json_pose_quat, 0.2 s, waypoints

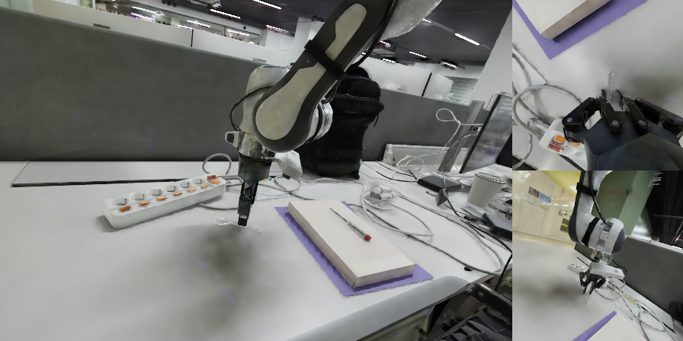R 535 57 29, 0 -1 -100, -83 55 -1, 29. Camera 77 324 361, 80 -48 -36, -45 -88 18
{"arm": {"position": [0.535, 0.057, 0.029], "rotation": [0.001, 0.472, -0.881, 0.004], "gripper": 0.029}}

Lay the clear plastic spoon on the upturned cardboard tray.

{"arm": {"position": [0.539, 0.061, 0.012], "rotation": [0.000, 0.464, -0.886, 0.002], "gripper": 0.028}}
